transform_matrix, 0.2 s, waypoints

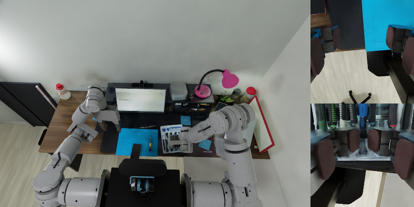R 397 -197 26, 17 2 -99, 8 -100 0, 22. L 439 271 207, 0 0 -100, -13 -99 0, 93. Camera -104 -39 1334, 57 1 -82, 3 -100 1
right matrix: 0.983 0.078 0.168 0.397 0.076 -0.997 0.017 -0.197 0.169 -0.004 -0.986 0.026; gripper: 0.022
left matrix: 0.992 -0.130 -0.003 0.439 -0.130 -0.992 0.003 0.271 -0.003 -0.002 -1.000 0.207; gripper: 0.093

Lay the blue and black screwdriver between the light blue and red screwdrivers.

right matrix: 0.983 0.076 0.168 0.397 0.074 -0.997 0.017 -0.197 0.169 -0.004 -0.986 0.026; gripper: 0.021
left matrix: 0.991 -0.130 -0.004 0.439 -0.130 -0.991 0.003 0.271 -0.004 -0.002 -1.000 0.207; gripper: 0.095
